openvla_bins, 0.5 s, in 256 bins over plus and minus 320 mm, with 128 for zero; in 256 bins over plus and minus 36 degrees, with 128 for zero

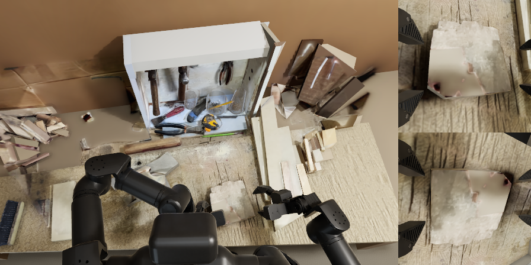R 244 288 1180, -44 23 87, -24 -96 13, 72. L 37 336 1155, 28 7 96, 23 96 -14, 73. Camera 1223, 1 -48 -88

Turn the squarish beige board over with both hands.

127 131 133 127 127 128 0 128 130 133 128 128 127 0
